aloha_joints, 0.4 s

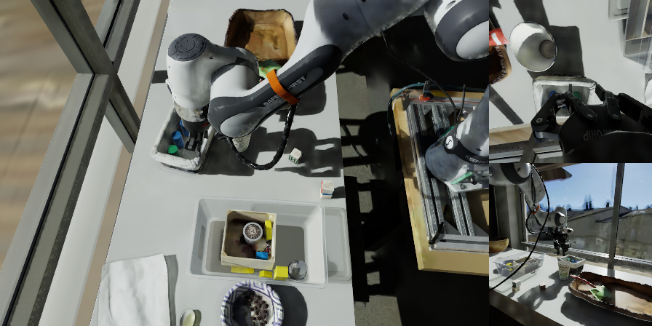R joints 0 38 4 -90 -3 132 14, 712 43 132, 5 1 -100, 17 99 2, 57. Camera 560 485 904, 3 -46 -89, -100 -7 0
[0.002, 0.660, 0.068, -1.571, -0.055, 2.297, 0.250, 0.65]

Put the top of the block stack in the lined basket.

[0.012, 0.475, 0.074, -1.898, -0.067, 2.453, 0.270, 0.65]
